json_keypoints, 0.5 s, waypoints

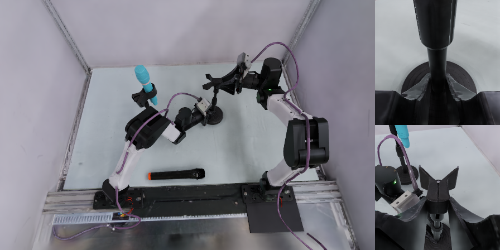R 389 -128 262, 29 96 -6, 96 -29 4, 26. L 396 -119 46, 56 -82 -5, -83 -56 -2, 17. Camera -181 15 937, 49 -1 -87, -4 -100 -1
{"right": {"points": [354.5, -243.1, 268.5, 367.2, -121.8, 261.0, 411.4, -135.1, 262.8]}, "left": {"points": [328.4, -19.5, 52.7, 380.9, -128.8, 46.0, 411.1, -108.2, 46.8]}}

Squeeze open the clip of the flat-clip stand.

{"right": {"points": [353.6, -244.5, 254.9, 379.8, -127.3, 246.1, 398.8, -133.3, 244.9]}, "left": {"points": [327.8, -19.9, 51.4, 373.8, -133.5, 45.5, 416.5, -104.5, 45.4]}}
